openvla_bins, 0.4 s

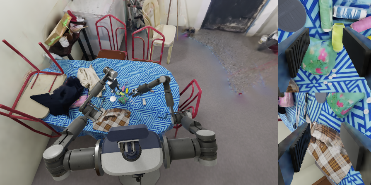R -66 26 1329, -75 39 54, 66 31 69, 39. L -210 -12 1429, 12 47 87, 56 -76 34, 42. Camera 1322, -2 -48 -88

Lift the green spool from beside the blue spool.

128 128 128 128 128 128 131 106 118 138 136 82 121 152
